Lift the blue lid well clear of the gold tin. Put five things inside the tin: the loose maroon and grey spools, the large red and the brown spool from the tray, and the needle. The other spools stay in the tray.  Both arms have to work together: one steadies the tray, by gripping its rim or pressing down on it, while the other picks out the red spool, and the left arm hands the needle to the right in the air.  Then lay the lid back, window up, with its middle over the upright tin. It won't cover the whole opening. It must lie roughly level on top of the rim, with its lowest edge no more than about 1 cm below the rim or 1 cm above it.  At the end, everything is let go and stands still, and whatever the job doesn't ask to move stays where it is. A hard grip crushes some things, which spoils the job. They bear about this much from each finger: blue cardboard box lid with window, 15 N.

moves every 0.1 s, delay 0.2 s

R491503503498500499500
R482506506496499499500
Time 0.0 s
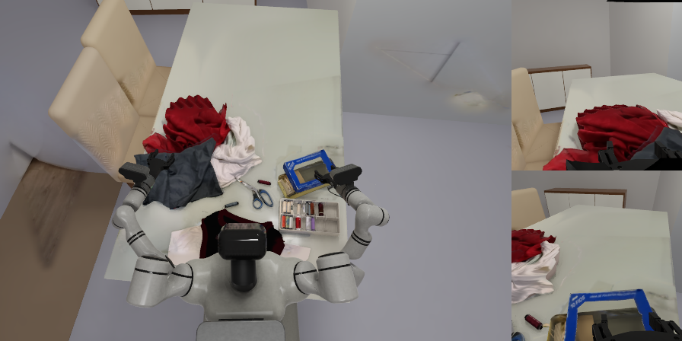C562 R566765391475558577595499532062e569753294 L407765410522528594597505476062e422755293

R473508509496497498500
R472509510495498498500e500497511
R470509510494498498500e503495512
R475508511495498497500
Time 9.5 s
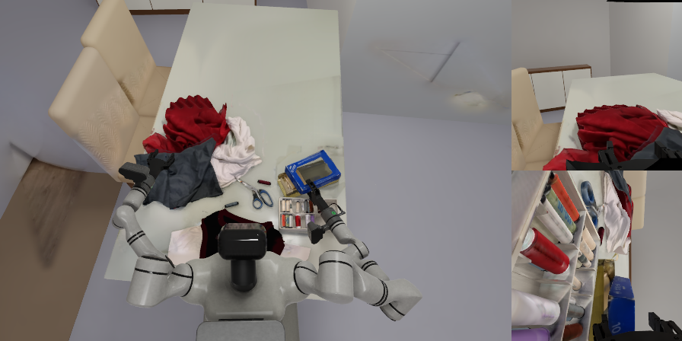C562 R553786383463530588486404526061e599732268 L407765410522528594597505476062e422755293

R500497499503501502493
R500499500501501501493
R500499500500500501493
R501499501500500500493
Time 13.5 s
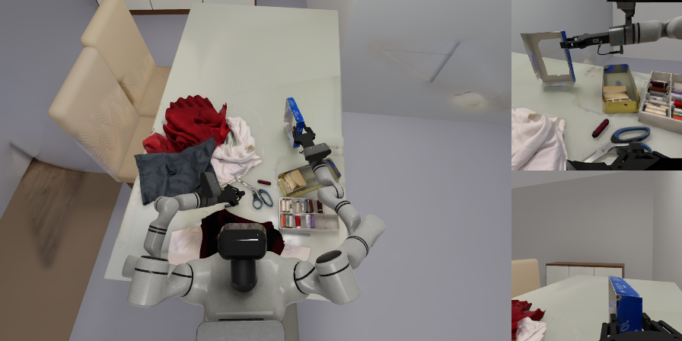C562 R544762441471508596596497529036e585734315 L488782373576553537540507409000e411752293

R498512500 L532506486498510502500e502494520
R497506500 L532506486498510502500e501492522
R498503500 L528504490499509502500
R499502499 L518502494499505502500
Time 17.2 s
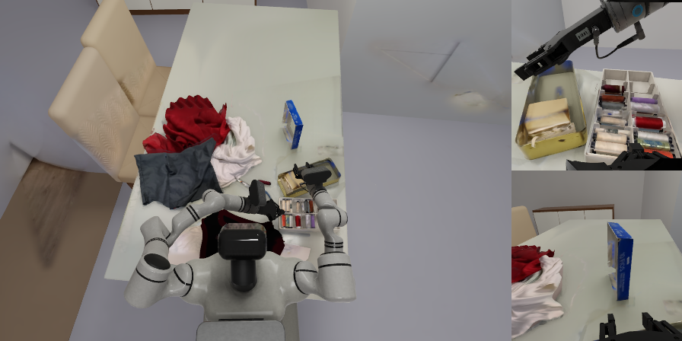C562 R545776400481551584598505520042e562757283 L528796358579561509511500401000e421744317

R500508469486503496495 L497503500
R498506469486503497500 L498503500
R497507468486502498500e519491522 L498503500
R498506470486502497500e523488525 L498503500
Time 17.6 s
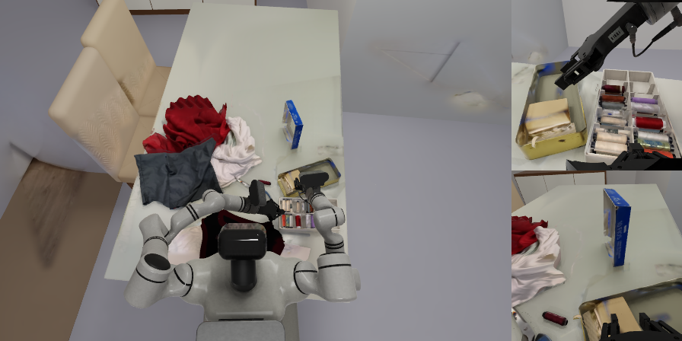C562 R545780386487569571599504514034e567755287 L528796358579561509512500401000e420742318

R502507470486502495500 L498503499
R498505470486502497500 L498503499e495495504
R496506469486502498500e506490525 L498503500e495494505
R496506470486502498500e508488524 L497503500
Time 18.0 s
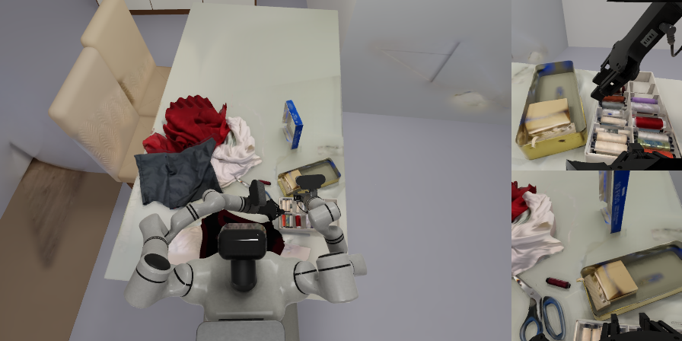C562 R545785371493584554600503508034e571752296 L528796358579561509512500401000e420742319

R499506472487501496500 L497503499
R499503484493500498500 L498503499
R496502486494500499500e506493510 L498503499
R497504484492502499500e508490512 L498503499
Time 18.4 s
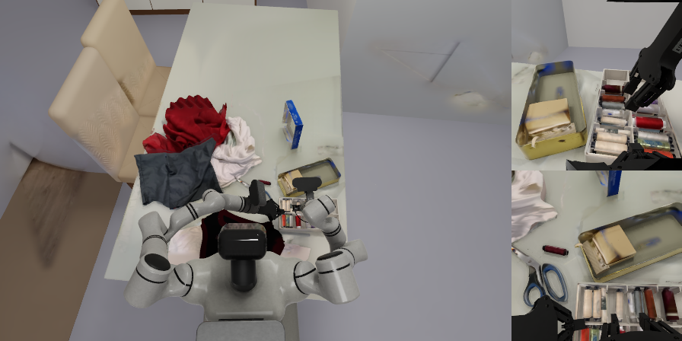C562 R544788359497593536600501504034e572749305 L528796358579561509512500401000e420741320

R499503486493500499500 L498503499
R499502489495500499500 L498503499
R499500495 L498503499e496495504
R497500496498500500500e511490507 L498503499e496495504
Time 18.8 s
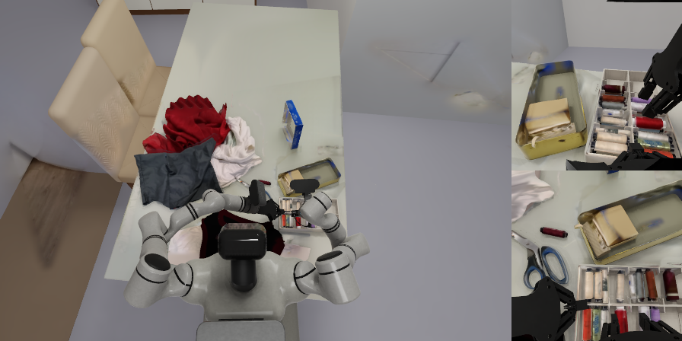C562 R544790352499597526600500502034e574746309 L528796358579561509512500401000e420741320

R497501494497501500500e514488508 L497503499
R500500496498500500500 L497503499
R498501497498500500500 L498503499
R498501496498500500500 L498503499
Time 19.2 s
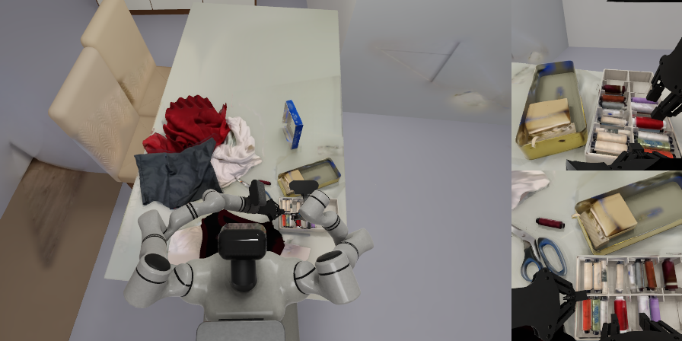C562 R543790349500598521600500501034e576744311 L528796358579561509512500401000e419740321

R497501495498500500500e511489507 L498503499
R497501496498500501500e515485508 L498503499
L498503499
R499499502 L498503499
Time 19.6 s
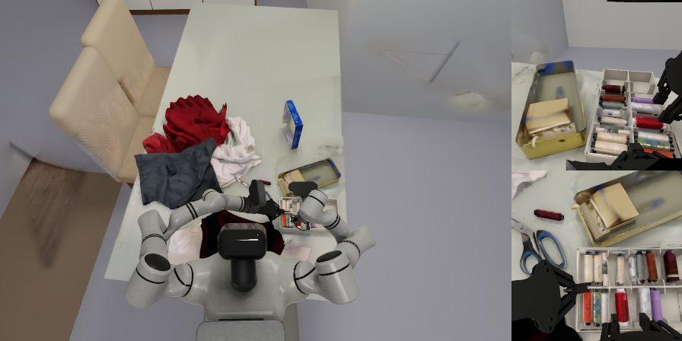C562 R543791346501599517600499500034e578742312 L528796358579561509512500401000e419740321

R497499502 L498503499
R497499502 L498503499
R497499502 L498503499
R497499502 L498503499
R498499502 L498503499
L498503499
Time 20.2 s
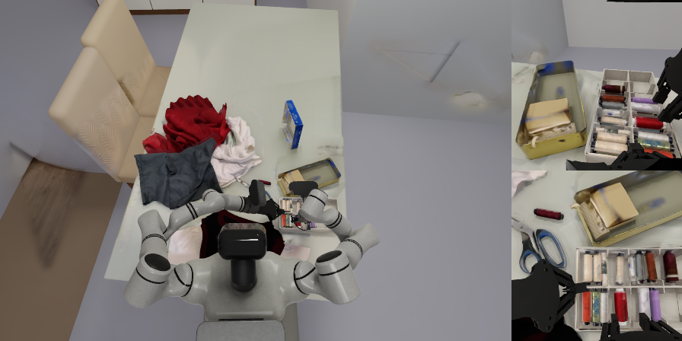C562 R543791346500599517600500501034e580740313 L528796358579561509512500401000e419740321

L498503499
L498503499
L498503499
L498503499
L498503499
R500508506 L498503499
R500516513500499500500 L498503499
R502520509e511495496 L498503499
R502521503e511496495 L498503499
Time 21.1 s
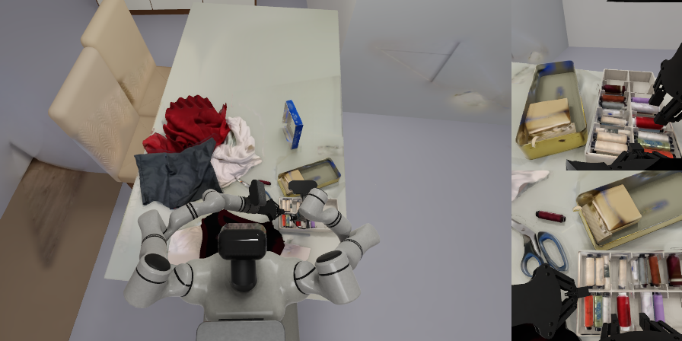C562 R542793348500599517600500501034e581740313 L528796358579561509512500401000e419740321

R503516500 L498503499
R501512499 L498503499
R500506499500500499467 L498503499
R500503499500500500467 L498503499
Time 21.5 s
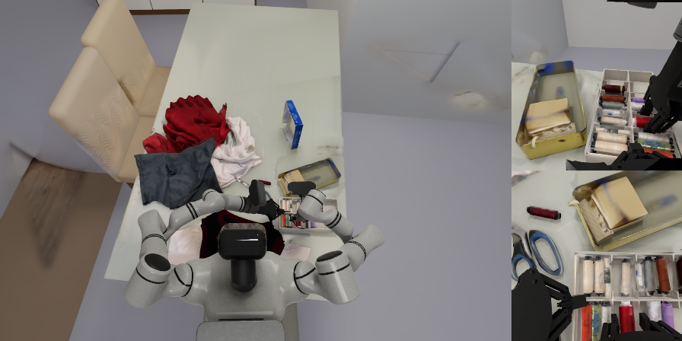C562 R543800350500599517600500502034e583739310 L528796358579561509512500401000e419740321

R500501499500500500480 L498503499
R500501499500500500481 L498503499
R501500499500500500481 L498503499
R501500499499500500481 L498503499
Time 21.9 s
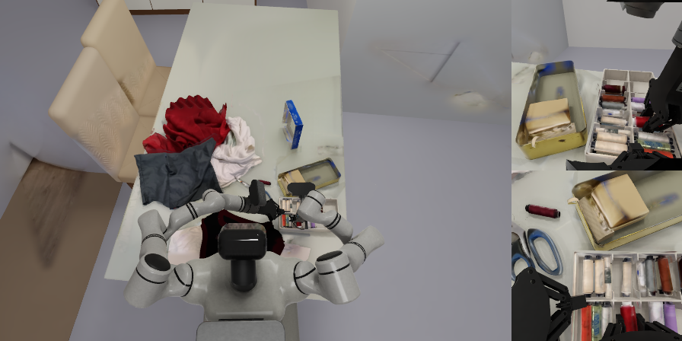C562 R543801350500598517600500501020e583740310 L528796358579561509512500401000e419740321

R500489499 L498503499
R500478500 L498503499
R502468506501499500490e507478521 L498503499
R505464509502498500490e511470524 L498503499
R513474520503496499490 L498503499
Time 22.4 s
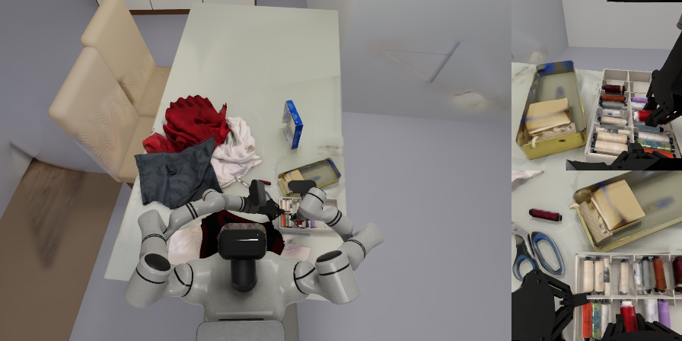C562 R543795350499599516600500501020e584737313 L528796359579561509512500401000e419740321

R517487527503495500490 L498503499
R518495531503496501490 L498502499
R518498531503497501490e515486497 L498502499
R518499530503497501490e512487497 L498503499
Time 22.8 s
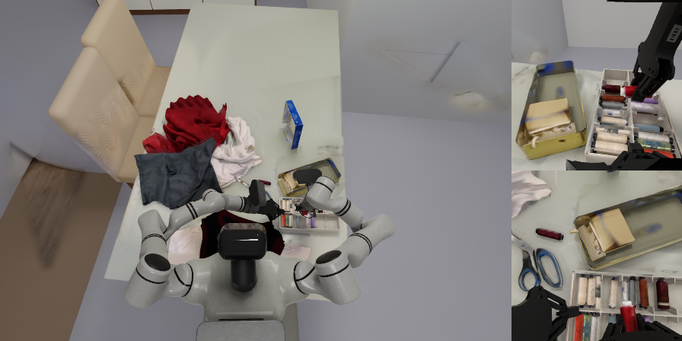C562 R548787358498598520600500508020e589728317 L528796359579561509512500401000e419740321

R519499530503496500490 L498503499
R518499530503496501490 L498503499
R517498531504496501490 L498503499
R517499531504496501490 L498503499
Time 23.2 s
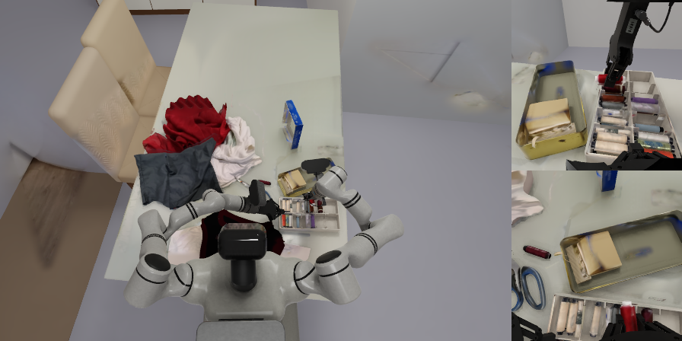C562 R556787371497597523599500514020e593724316 L528796359579561509512500401000e419740321

R517499531503496501490 L498503499
R517498532503496501490 L498502499
R516497532504495502490 L498502499
R515497532504496502490 L498503499
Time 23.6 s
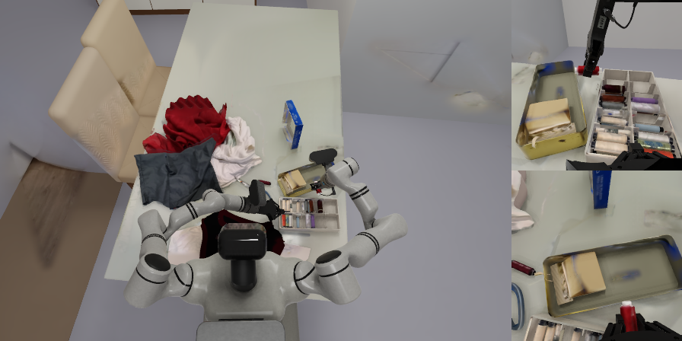C562 R564787383494596527598500521020e594721317 L528796359579561509512500401000e419740321

R516497532504496501490 L498503499
R515498532504495501490 L498503499
R515499532503496502490 L498503499
R512507528503496502490 L498503499
